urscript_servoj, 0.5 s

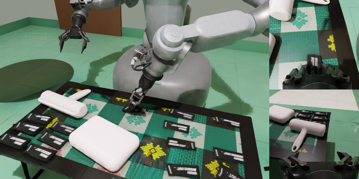R joints -111 78 74 136 16 -35 -41, 295 -346 133, 78 19 -59, 24 -97 0, 97. L joints 3 -54 46 -90 -12 41 57, 442 3 22, -2 -40 -91, -100 5 0, 35. Camera 997 224 490, -78 -30 -55, -35 94 0
servoj([-1.9387, 1.3665, 1.2862, 2.3659, 0.2757, -0.6161, -0.7234]) # right
rq_move(0) # right
servoj([0.0530, -0.9444, 0.8082, -1.5742, -0.2116, 0.7225, 0.9987]) # left
rq_move(162) # left

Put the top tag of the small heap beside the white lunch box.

servoj([0.0159, -0.9512, 0.8754, -1.5640, -0.2831, 0.7226, 0.9332]) # left
rq_move(123) # left
